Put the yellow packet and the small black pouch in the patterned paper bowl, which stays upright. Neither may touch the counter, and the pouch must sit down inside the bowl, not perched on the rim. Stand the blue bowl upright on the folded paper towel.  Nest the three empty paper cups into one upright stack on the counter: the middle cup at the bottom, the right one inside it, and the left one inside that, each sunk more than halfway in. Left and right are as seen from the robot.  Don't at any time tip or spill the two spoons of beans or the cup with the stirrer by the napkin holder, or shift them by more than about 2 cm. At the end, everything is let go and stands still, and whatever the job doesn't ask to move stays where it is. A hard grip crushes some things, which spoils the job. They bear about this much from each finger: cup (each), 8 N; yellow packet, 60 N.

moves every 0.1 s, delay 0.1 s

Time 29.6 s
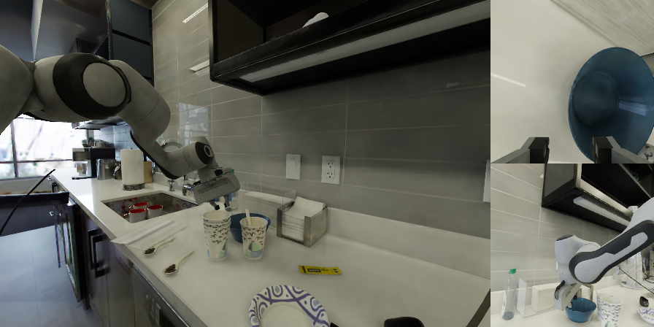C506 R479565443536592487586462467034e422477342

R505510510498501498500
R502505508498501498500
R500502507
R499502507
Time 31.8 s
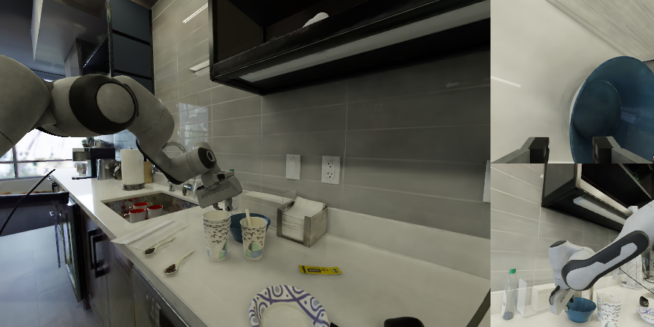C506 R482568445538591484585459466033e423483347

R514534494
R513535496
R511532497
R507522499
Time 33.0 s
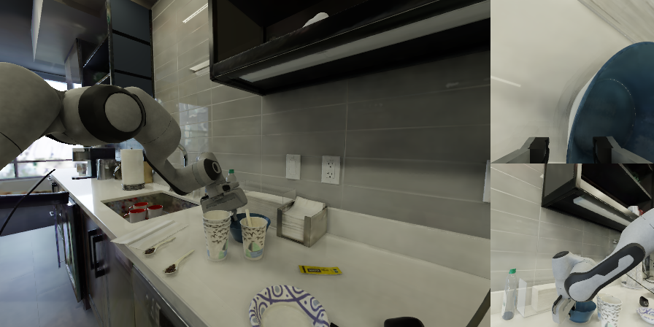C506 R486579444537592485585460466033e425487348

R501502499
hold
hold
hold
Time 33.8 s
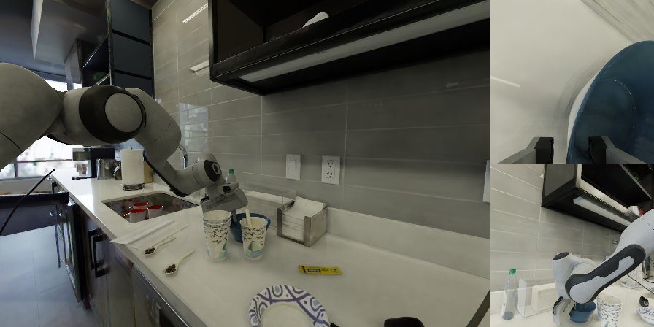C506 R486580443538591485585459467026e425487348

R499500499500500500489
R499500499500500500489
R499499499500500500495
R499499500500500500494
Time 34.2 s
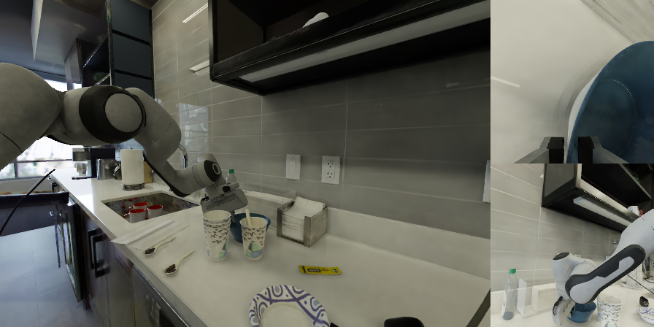C506 R486580443538591485585459467004e425487348

hold
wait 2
R492488506500500500504
R484477513
R462471515500499500500
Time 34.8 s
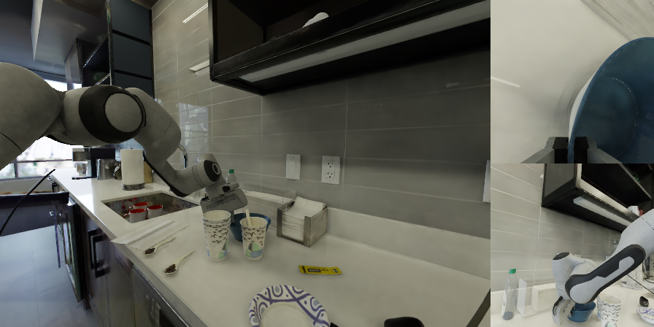C506 R486579444538591486585459467004e425486348

R442468516499498500500
R425473512499498501500
R415481506499498501500
R413488499499498501500
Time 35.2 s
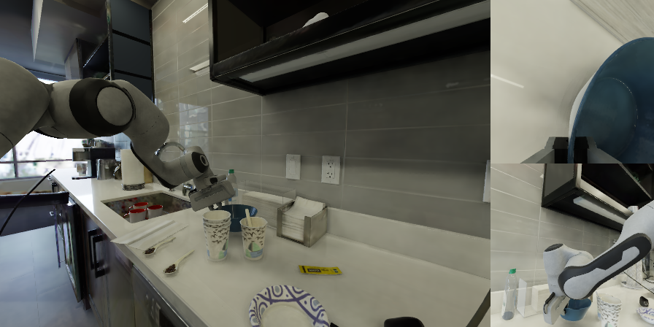C506 R470572450539591488586459471004e419483348

R415493495499498500500
R417495493499498500500
R419495493499498499500
R419495494499498499500
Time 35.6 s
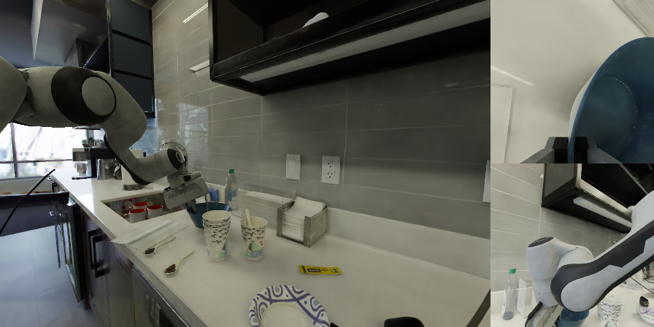C506 R439570451538592490588460475004e408477346

R420495495499498499500
R420495496499498499500
R421495497499498499500
R426496498499498499500
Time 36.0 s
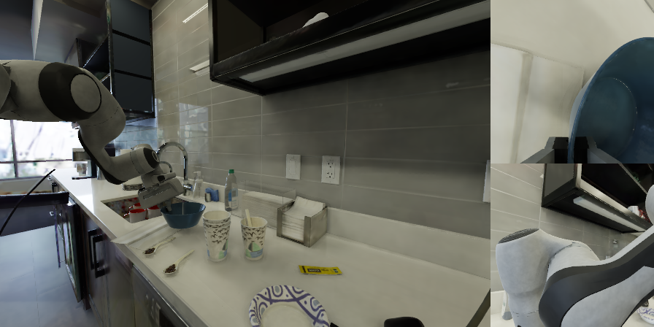C506 R416570451538592491589460479004e401475345

R430496499499498499500
R442499500
R452503502500499498500
R468511504
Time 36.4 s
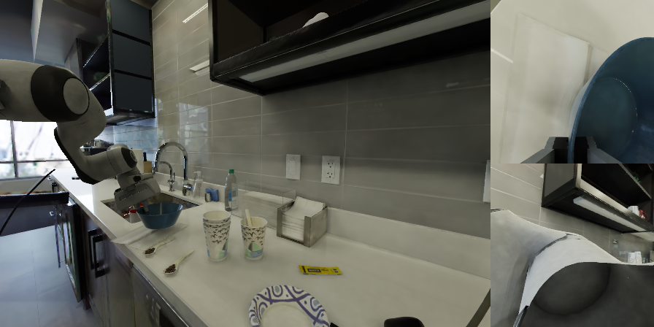C506 R392571449539592493590460483004e394475345

R480521505
R491524506
R497524507
R500517508
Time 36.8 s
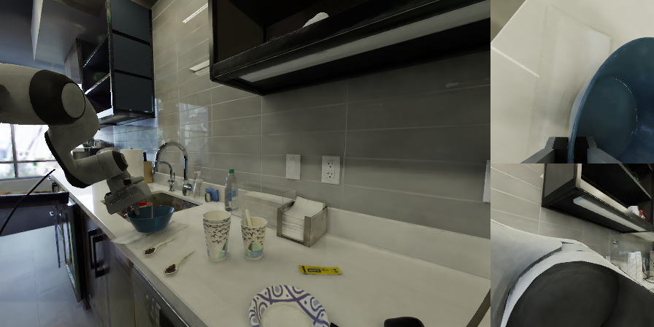C506 R387575448540591492590459484004e391477346

R500509509
R500503510
R500500510
R500500510
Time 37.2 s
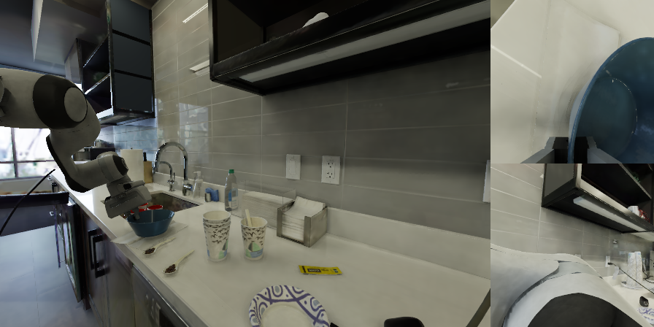C506 R387578448540591492590459485004e391478347

R500500509
R500501508
R500502506
R501503503
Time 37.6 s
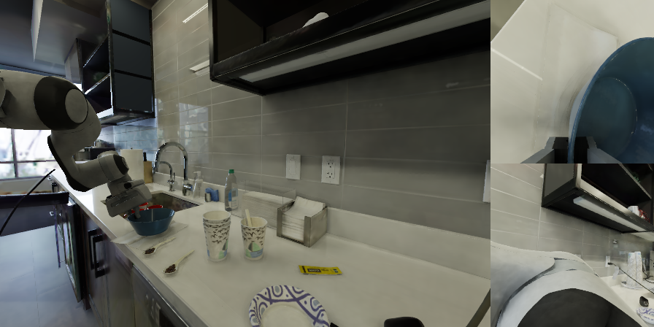C506 R387578450540591493590459483004e391479348

hold
hold
R500498498
R499497498
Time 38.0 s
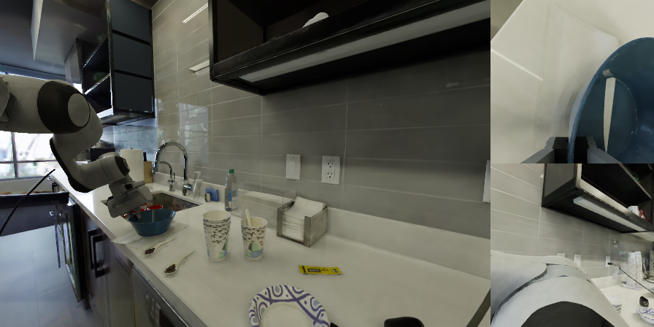C506 R387579451540591492589459482004e391480349

R499498498
R500498498
R500498498
R500498498
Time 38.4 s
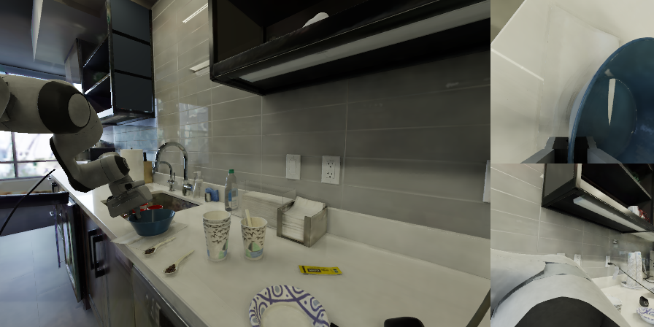C506 R387578451540591492590459482004e391480349

R500498498
R500498498
R500498498500500500540
R501499498500500500540
R500499498500500500536
R500500498500500500514
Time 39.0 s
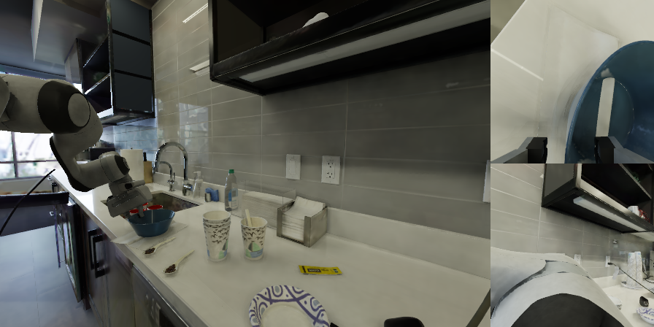C506 R387578451540591492589459482048e391480349

R500501498
R500501498
R500501498
R500501498
R495487499
R489472500
R506459493501504501500
R525452487502509502500
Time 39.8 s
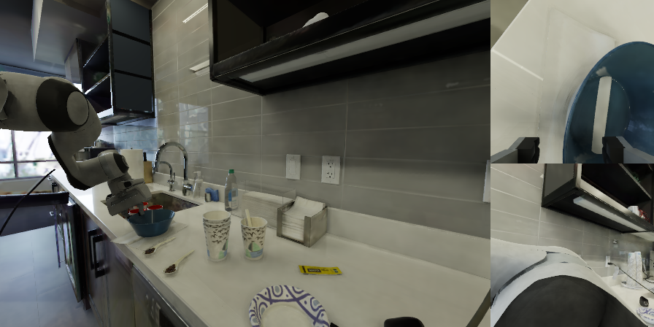C506 R386573450541591492589458482048e392477346

R550459477503513504500
R568470469504516506500
R578479463504517506500
R579484461505517507500
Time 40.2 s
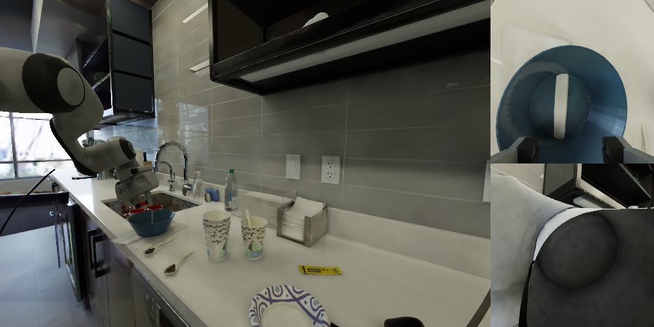C506 R400562446539591490587460471048e396470340

R576485461505517507500
R573484463506517507500
R571483465506516506500
R571482466506516506500
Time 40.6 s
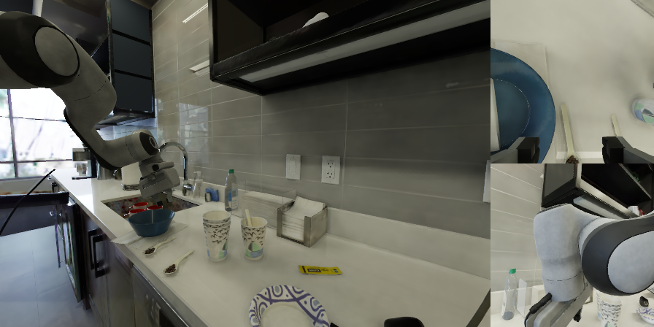C506 R426557435534593487581464454048e404463331

R572482467507515507500
R573482468507515507500
R574483469507514507500
R574485470507514507500
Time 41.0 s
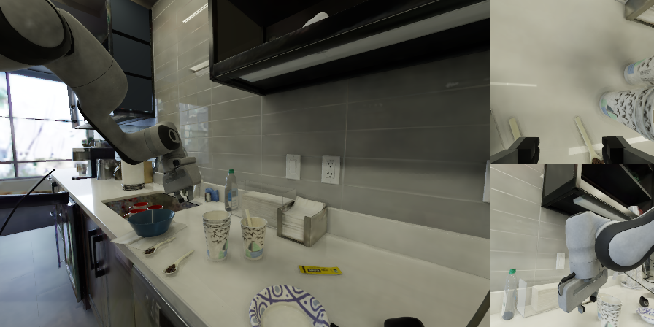C506 R453551423528595485570469436048e410458323

R574488471507514507500
R575491472507514506500
R576494472507513506500
R578495474507513506500
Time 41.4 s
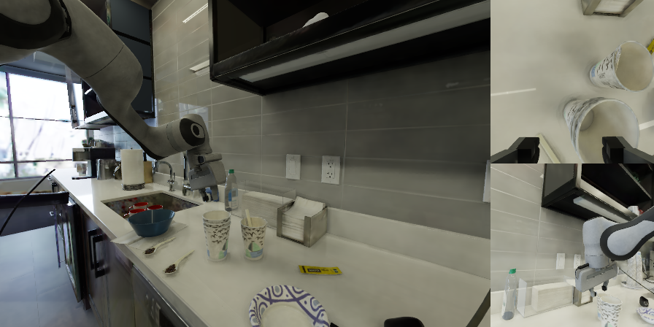C506 R474548413523596485561474425048e414457319

R579496476508513506500
R582497479508514505500
R584499482507514505500
R587501485507514505500
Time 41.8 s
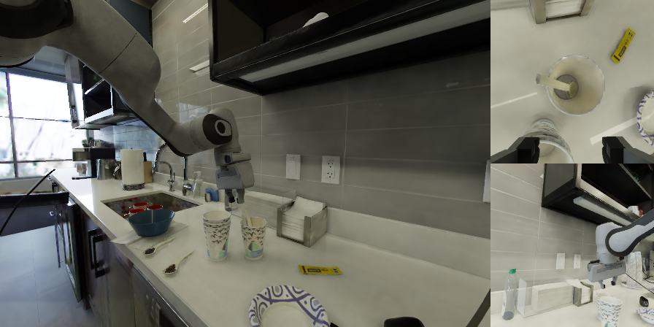C506 R500546399515598487546482413048e422458317

R588503486506513505500
R589504486506513505500
R590505485506513504500
R590505485506513504500
